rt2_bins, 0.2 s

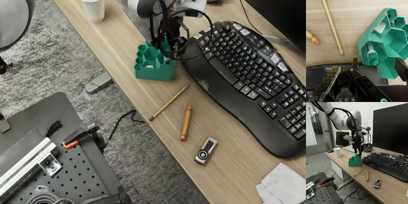R 631 212 123, 1 1 -100, -1 100 1, 65. Camera 265 -309 886, 27 44 -86, 85 -52 0

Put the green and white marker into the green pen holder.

0 128 128 152 128 128 128 28
